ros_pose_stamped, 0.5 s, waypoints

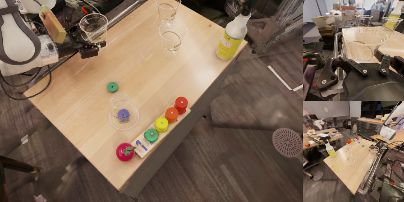R 395 17 47, 16 95 -26, 99 -17 -1, 86. Camera 897 -267 601, -30 34 -89, 74 67 1
pose: {position: {x: 0.3945, y: 0.0165, z: 0.0466}, orientation: {x: -0.609, y: -0.511, z: -0.460, w: 0.395}}
gripper: {position: 0.0865}

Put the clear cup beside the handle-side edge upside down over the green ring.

pose: {position: {x: 0.3944, y: 0.0177, z: 0.0463}, orientation: {x: -0.612, y: -0.514, z: -0.457, w: 0.391}}
gripper: {position: 0.0864}
